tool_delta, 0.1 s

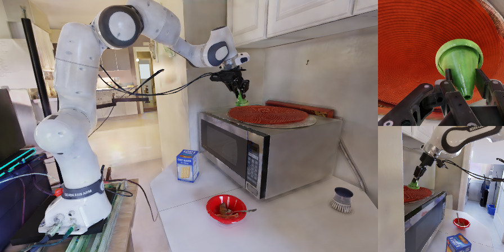R 264 120 962, 38 88 30, -62 0 79, 35. Camera 537, -1 27 96, 100 4 0

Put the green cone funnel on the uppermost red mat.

R462509521497501496465
